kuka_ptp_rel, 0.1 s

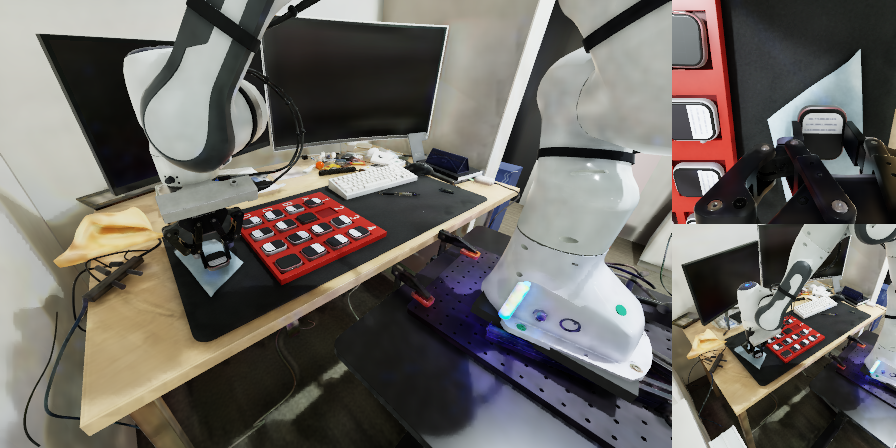R joints 39 28 -1 -119 -1 147 46, 460 357 39, -1 0 -100, 14 99 0, 40. Camera -3 475 368, 61 -60 -52, -70 -72 1

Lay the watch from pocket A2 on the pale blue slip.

PTP_REL {A1 -0.47, A2 0.28, A3 0.45, A4 0.00, A5 -0.55, A6 0.29, A7 -2.39}
GRIP(28.4)
